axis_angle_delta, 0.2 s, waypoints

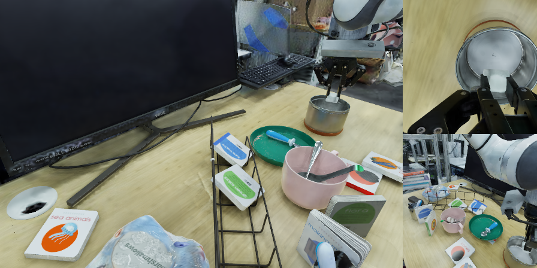R 573 -307 117, -4 -11 -99, 91 40 -8, 24. Camera 351 502 432, 57 -62 -54, -72 -69 3

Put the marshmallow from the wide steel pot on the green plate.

position: -0.3 0.0 3.2; rotation: -0.26 0.97 0.02 1.2; gripper: 2.5
